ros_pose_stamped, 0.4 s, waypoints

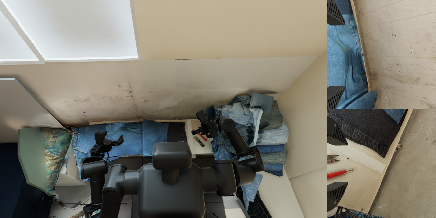R 406 -246 100, 40 14 -91, 42 -91 4, 73. L 381 344 141, 80 -21 -57, -26 -97 1, 108. Camera -134 41 1251, 53 -3 -84, -4 -100 1
right_pose: {position: {x: 0.4055, y: -0.2460, z: 0.1001}, orientation: {x: -0.953, y: -0.213, z: -0.214, w: 0.026}}
right_gripper: {position: 0.0733}
left_pose: {position: {x: 0.3812, y: 0.3437, z: 0.1412}, orientation: {x: 0.877, y: -0.113, z: 0.462, w: 0.062}}
left_gripper: {position: 0.1078}

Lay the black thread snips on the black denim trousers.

right_pose: {position: {x: 0.3793, y: -0.2565, z: 0.0835}, orientation: {x: -0.956, y: -0.270, z: -0.112, w: 0.010}}
right_gripper: {position: 0.0557}
